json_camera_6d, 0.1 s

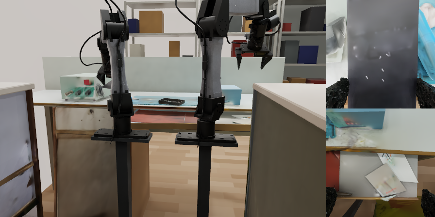R 374 -182 1047, 4 76 65, 99 4 -11, 94. L -275 -130 1288, -4 74 67, 98 14 -10, 76. Camera 300, 0 -98 -21
{"right": {"position": [0.374, -0.182, 1.047], "rotation": [0.111, -0.653, 0.749, 0.993, 0.042, -0.111], "gripper": 0.094}, "left": {"position": [-0.275, -0.130, 1.288], "rotation": [0.174, -0.658, 0.733, 0.984, 0.145, -0.104], "gripper": 0.076}}

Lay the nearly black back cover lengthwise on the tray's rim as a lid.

{"right": {"position": [0.374, -0.182, 1.047], "rotation": [0.111, -0.653, 0.749, 0.993, 0.042, -0.110], "gripper": 0.094}, "left": {"position": [-0.236, -0.128, 1.279], "rotation": [0.031, -0.646, 0.763, 0.996, 0.087, 0.032], "gripper": 0.072}}
